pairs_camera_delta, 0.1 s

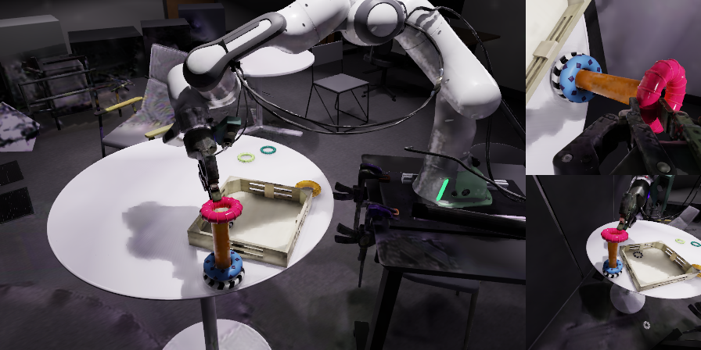R -110 54 922, 30 92 -25, 23 -32 -92, 27. Camera 741, 0 -85 -53

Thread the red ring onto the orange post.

position x=-5 y=+19 z=+9 rotation rx=+0.3 ry=-0.8 rz=+1.1 grip=-20
